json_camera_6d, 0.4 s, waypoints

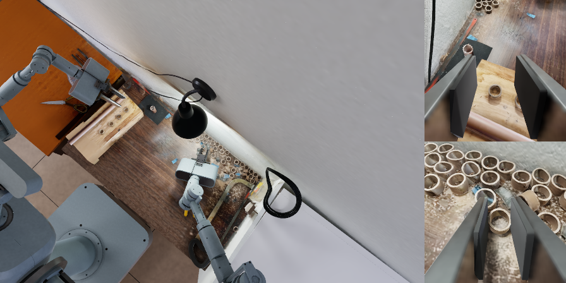R -35 49 1380, 18 -55 81, 97 26 -4, 19. L -369 -162 1272, 64 45 62, -34 89 -29, 32. Camera 1382, 2 -21 -98
{"right": {"position": [-0.035, 0.049, 1.380], "rotation": [0.184, -0.792, -0.582, 0.966, 0.256, -0.043], "gripper": 0.019}, "left": {"position": [-0.369, -0.162, 1.272], "rotation": [0.682, 0.026, -0.730, -0.345, 0.893, -0.290], "gripper": 0.032}}

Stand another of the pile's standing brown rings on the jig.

{"right": {"position": [-0.036, 0.046, 1.369], "rotation": [0.184, -0.792, -0.582, 0.966, 0.254, -0.041], "gripper": 0.013}, "left": {"position": [-0.369, -0.162, 1.272], "rotation": [0.683, 0.026, -0.730, -0.345, 0.893, -0.290], "gripper": 0.032}}
